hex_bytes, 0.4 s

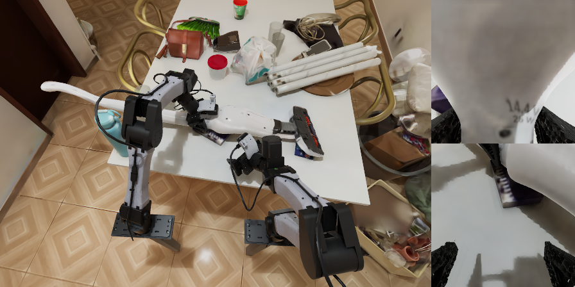R 79 765 400, -55 59 59, 74 1 68, 94. L -45 784 560, 51 85 -13, -13 -7 -99, 68. Camera 838, -1 86 50, 100 1 0

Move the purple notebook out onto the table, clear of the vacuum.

8008008008008008000007FB80B7C37ED7B17E1B62
